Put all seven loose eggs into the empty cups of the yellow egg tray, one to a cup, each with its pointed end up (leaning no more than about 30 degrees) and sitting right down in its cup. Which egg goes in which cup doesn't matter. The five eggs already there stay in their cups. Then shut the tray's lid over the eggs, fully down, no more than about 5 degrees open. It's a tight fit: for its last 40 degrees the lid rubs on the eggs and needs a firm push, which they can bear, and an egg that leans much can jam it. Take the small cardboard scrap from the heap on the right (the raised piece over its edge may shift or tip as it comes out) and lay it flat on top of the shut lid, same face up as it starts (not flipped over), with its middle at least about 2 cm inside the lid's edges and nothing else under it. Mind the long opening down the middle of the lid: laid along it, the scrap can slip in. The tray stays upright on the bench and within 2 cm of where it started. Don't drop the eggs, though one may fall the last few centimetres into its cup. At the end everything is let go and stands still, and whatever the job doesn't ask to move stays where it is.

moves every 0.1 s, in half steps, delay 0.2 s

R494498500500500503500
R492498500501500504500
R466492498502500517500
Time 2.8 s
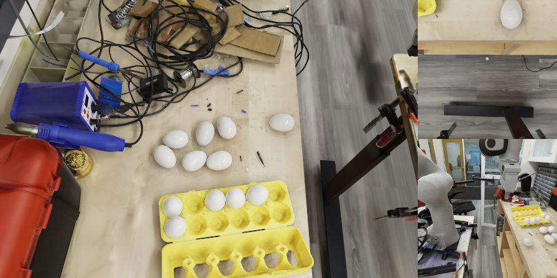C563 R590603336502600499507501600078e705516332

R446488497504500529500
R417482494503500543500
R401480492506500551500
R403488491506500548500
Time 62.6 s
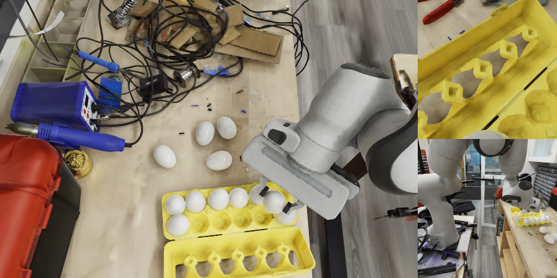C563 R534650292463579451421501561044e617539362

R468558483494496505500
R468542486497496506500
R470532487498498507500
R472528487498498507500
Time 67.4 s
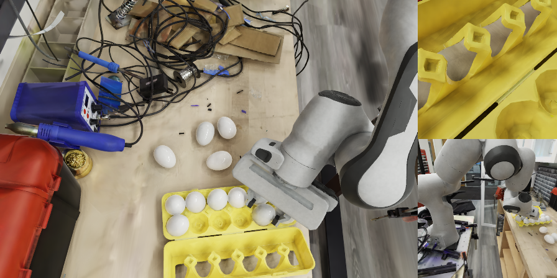C563 R530665290462577449420500560051e608552364

R490404525512514492500
R486398545521524484500
R479426570533536473516
R483446556529532479516
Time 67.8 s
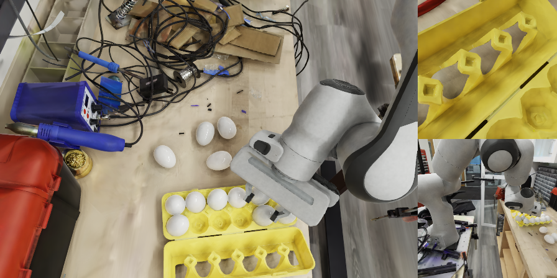C563 R528656292462578450422502563051e611546361

R473464554529534479508
R471472531521528484500
R465494545520534477500
R466504536515530481500
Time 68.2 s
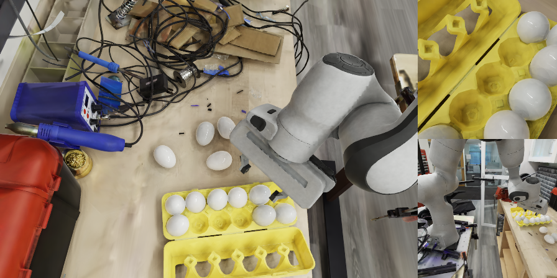C563 R526649303467589469433501574067e620530344

R456512556520538471500
R450522570523544463500
R442532585526550455500
R438540578523544457500
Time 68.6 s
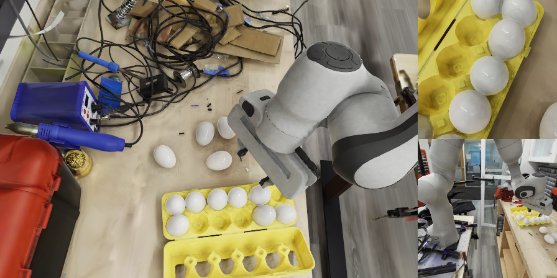C563 R523647311475595483449502586066e622527332

R437556565519538461500
R444562540514524474500
R454560520511514485500
R464550502507504493500
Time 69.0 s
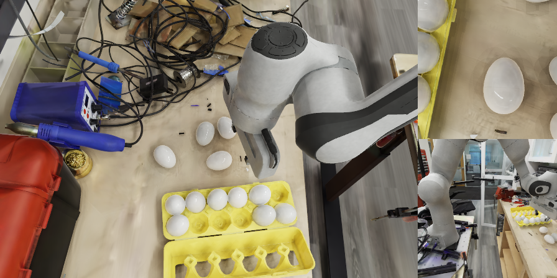C563 R519648324495600496473503596066e619530328

R474536492506498497500
R481524488506496497500
R484518488504496499500
R482516489506496500500
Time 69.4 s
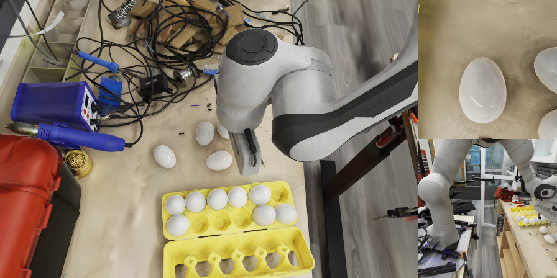C563 R516653327500600498478502598066e614535328

R483518491506496500500
R485518492504496499500
R489516494
R493512498
